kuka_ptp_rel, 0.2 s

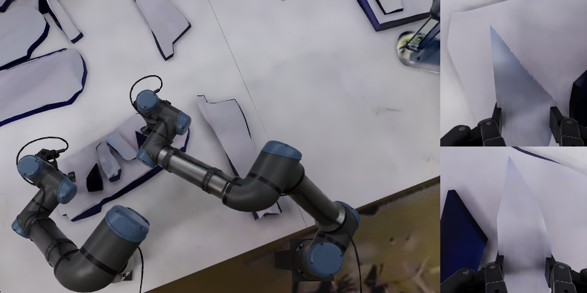R joints -32 -136 -61 -73 90 24, 521 210 88, 0 0 -100, 55 -83 0, 39. L joints -36 -79 -138 -53 90 39, 299 576 90, 0 0 -100, 26 -97 0, 48. Camera -3 -26 1657, 27 0 -96, -1 -100 0

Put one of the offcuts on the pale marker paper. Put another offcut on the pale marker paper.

R: GRIP(0.0)
L: PTP_REL {A1 -1.35, A2 -0.11, A3 0.04, A4 0.08, A5 0.00, A6 -0.72}
L: GRIP(6.7)
